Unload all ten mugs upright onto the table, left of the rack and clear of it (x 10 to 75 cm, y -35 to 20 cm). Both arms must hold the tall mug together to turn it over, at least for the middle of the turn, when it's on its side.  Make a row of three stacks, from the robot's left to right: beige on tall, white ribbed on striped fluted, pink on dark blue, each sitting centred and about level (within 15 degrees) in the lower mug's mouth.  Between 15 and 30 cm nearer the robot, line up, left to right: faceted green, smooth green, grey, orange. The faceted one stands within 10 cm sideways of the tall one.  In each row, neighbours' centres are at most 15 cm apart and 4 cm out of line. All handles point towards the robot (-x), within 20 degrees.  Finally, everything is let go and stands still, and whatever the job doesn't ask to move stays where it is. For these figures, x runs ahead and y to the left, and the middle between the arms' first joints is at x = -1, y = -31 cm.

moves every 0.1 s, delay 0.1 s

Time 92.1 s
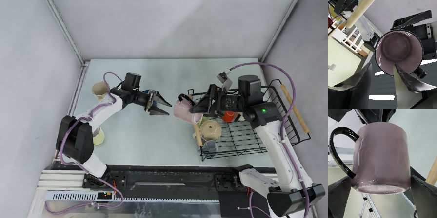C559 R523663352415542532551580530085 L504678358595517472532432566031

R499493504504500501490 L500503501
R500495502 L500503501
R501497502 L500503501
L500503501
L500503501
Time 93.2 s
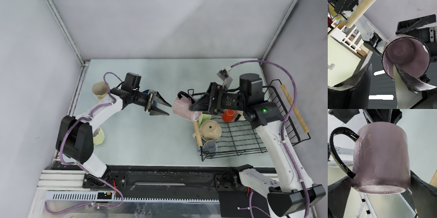C559 R523660353414539533549580535085 L504679358595517472532433567031

R500502500
R501502500
R501502500
R501502500
L509499494499500499514
L516497488499501498514
L517496487499501498510
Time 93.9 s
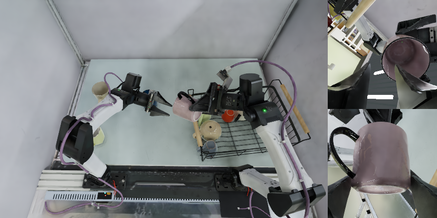C559 R523660352414539533549580534085 L505680357594516471532434568040

L516488489502500497500
L513482493504498496500
L512482493504497496500
L511484493503498497500
L509486496503497498500
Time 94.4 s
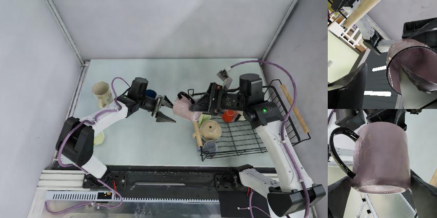C559 R523660352414539532549580534085 L511680351594514468533435569045

L507488498503497498500
L506489497503497498500
L506489496503498498500
L506488496503498498500
L504489498504498498500
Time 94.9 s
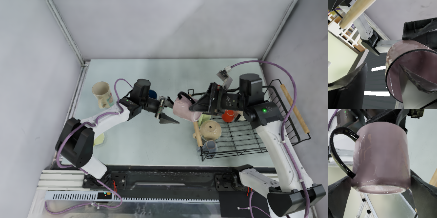C559 R523660352414539532550580534085 L514679350594514468532436569045

L502490499504498499500
L500491500504498499500
L499491500503498499500
L499491500503498499500
L499491500503498499500
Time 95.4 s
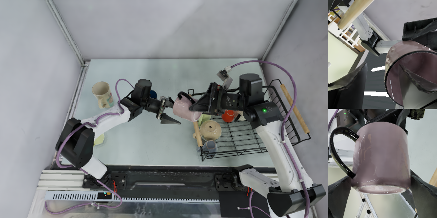C559 R523660352414540533550580534085 L516678349594514469532435569045

L499491500503498499500
L499494500
L500497501
hold
hold
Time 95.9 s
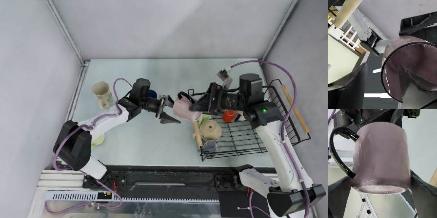C559 R523660352414540533550580534085 L515676349595513471530433568045

hold
L500500501500500500460
L500500501500500500460
L500500501500501500467
L500500501500501500494
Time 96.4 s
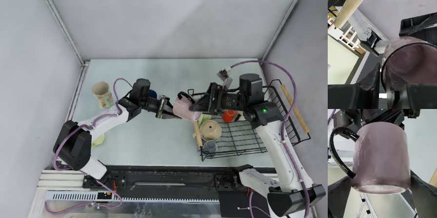C559 R523660352414540533550580534085 L515676349595514471530433568006

L500500501500501499494
L500499501501500499494
hold
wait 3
R500500500500500500514
L500500500
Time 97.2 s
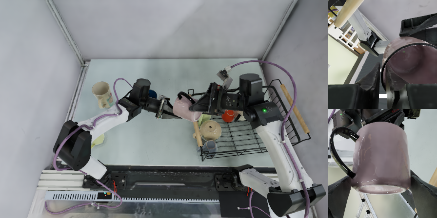C559 R523660352414540533550580534085 L515676349595514471531434569006

hold
R500501500 L500500500500500500495
R505500495 L500499500500501500495
R510498490 L500499500500500500495
R518495486 L493502507503500500495
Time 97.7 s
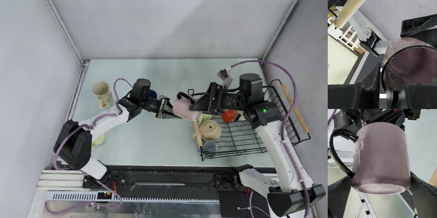C559 R523660353414539533550579535085 L516676349595514471531434569005

R525492482499501499500 L486505513505499501495
R530491490501503497500 L485507519511498502495
R532494498501505494500 L485506523516497504495
R531500508499508492500 L489503522521498505495
R529505514498509491500 L491503519524498507495
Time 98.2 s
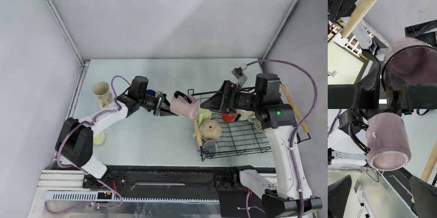C559 R533653352418538542553578534085 L513679355595518475530427561005

R526510517497510490500 L490506519525498509495
R525512520497511488500 L488508520525498511495
R524516521498513487500 L486509521524499512495
R523518520499514486500 L484508521524499513495
R521522519499514485500 L482508520523500513495
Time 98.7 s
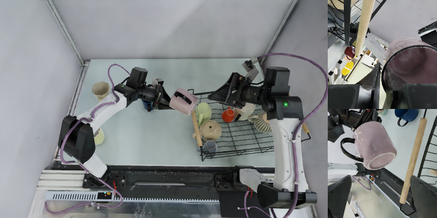C559 R542653360427545551563572527085 L511680365593533486536413535005

R521524520499515484500 L480507518523501514495
R520528520499514483500 L479506518522503515495
R520530520499514483500 L478506518522503516495
R520535518499514483500 L477507518521504516495
R523539516498514482500 L476509517520505517495
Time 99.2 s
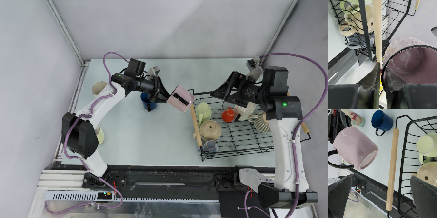C559 R548658366443554562577562517085 L506681374587549498549413505005

R527540514498514482500 L476510517519506518495
R530538512498513481500 L475510518518506518495
R534538511498512481500 L474510517518506519495
R536540510498511480500 L473510516517507519495
R540540510497511480500 L472510517517507519495
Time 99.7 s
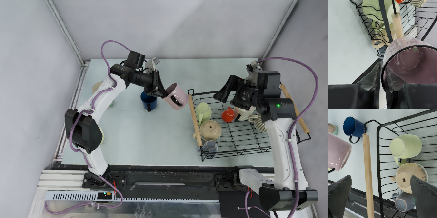C559 R555669369460563566586550505085 L501684383578562507562424481005

R542541509497511480500 L471510517517508520495
R546539509497512480500 L468510517516508520495
R547540508497512480500 L466509517515509521495
R547540507497511480500 L464508517515510521495
R547539506497511480500 L462508517514510522495
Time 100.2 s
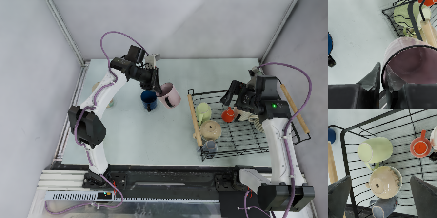C559 R566681372479571567593535493085 L494688392564575517573447457005

R547539506497511480500 L460508516514510522495
R547538505497511480500 L458507516513510522495
R546537505498511482500 L458506515512510521495
R542533504498510483500 L461505513510509520495
R537529503498508485500 L465504510509508517495
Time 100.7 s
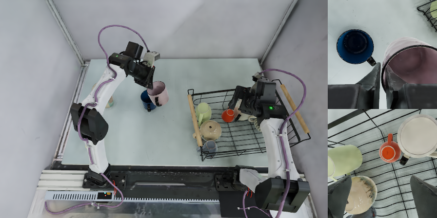C559 R581695374500575566596517480085 L483692401548584527575477438005

R528521502498506488500 L474502504505505513495
R525519501497505489500 L478503501503504510495
R523520499497505490500 L480505500502503509495
R522522497496505490500 L481507499501502508495
R521522496495505491500 L481508499500501507495
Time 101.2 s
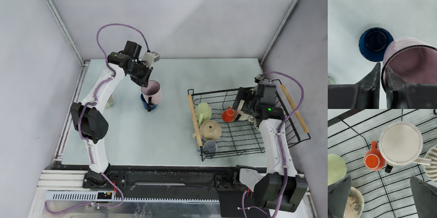C559 R588699376510573567596510475085 L477693405540586532571493430005

R520520496495505492500 L482510499500500506495
R520519496496505492500 L483510499500500506495
R520520495495505492500 L484509500501500506495
R519520494495505492500 L485506500501500505495
R516517495495504493500 L487503499501499504495
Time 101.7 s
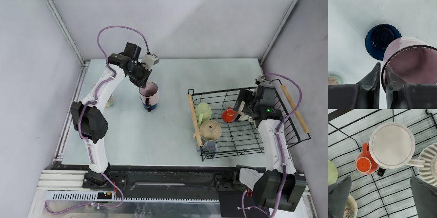C559 R591702377515573567596506472085 L475697406536588532569498428005

R514516494495503494500 L488501497500499503495
R513515493495503495500 L488499496499498503495
R512514493495503495500 L489499495
R511515492495503495500 L489498495499498502495
R510515492495502495500 L489498495
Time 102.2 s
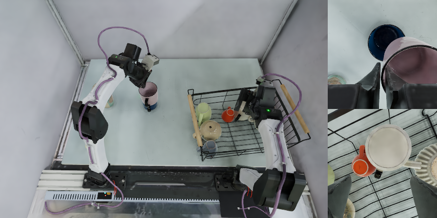C559 R593702377517572567596504471085 L474697407535588533569500427005

R509513493495502496500 L490498495
R507507496497501497500 L492498494
R504502498 L496497493
L498496493
L499495494
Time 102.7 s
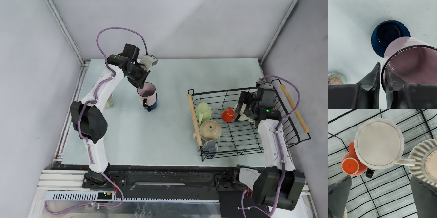C559 R595706376521574563595499469085 L472699407533588533570501429005

L500494497
L501497498
hold
L502502501
L502502501
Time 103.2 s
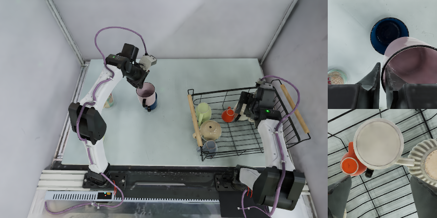C559 R595706375521575563595499469085 L471697406533588533570501429005

L502502501
L502502501
L501502501
L501502501
L501502501
L501502501
L501502501
L501502501
L501501501
R499506505 L502503509
R498510511 L502505518500500501495
R499514515 L503508525
R501515519 L502509528500500502495
R502514520 L500511524
R502511520 L497511520
R501505517503500500500 L495507514
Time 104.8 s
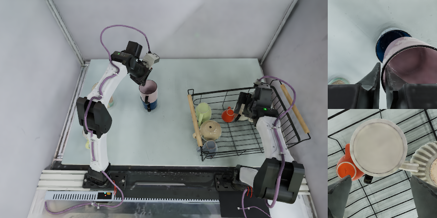C559 R596712378521576561595498469085 L474701413532589532569501428005

R502505516503500500500 L495506512
R502504516 L496505512502499501495
R501505515 L497505513
R501506513 L497507512503499501495
R502506512 L497509512503499501495
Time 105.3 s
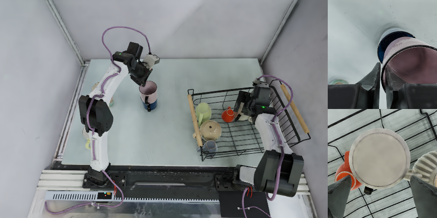C559 R597714382521576562595499469085 L473704414531590530569500428005

R502505512 L497510510503499501495
R502506512 L496512508
R502506512 L496513507
R501504510 L495511506
R501503508 L494510506
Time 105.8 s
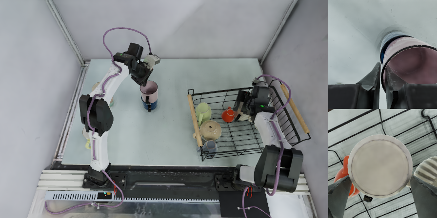C559 R597716384521576562595499469085 L474706416532589532569501427005

R500501506 L495507504
R500501506 L496506503
R500501505 L497505502
R500501505 L498505502
R500501504 L498505502
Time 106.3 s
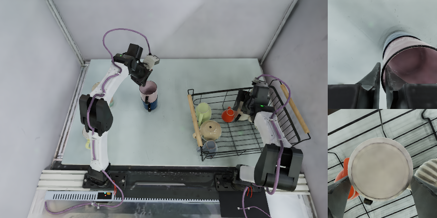C559 R597716385521575563595499469085 L473707416531589533569502428005

R500501503 L498505502
R500500502 L499505501
L499505501
L499505502
L499505502
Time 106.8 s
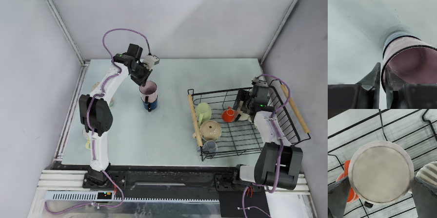C559 R598717386521575563595499469085 L473707416531589533569502428005

L499505502
R500500500500500500481 L499504501499500501527
R500500500500500500481 L500503501499500500527
R500500500500500500482 L500501501499500500524
R500500500500500500482 L500500498
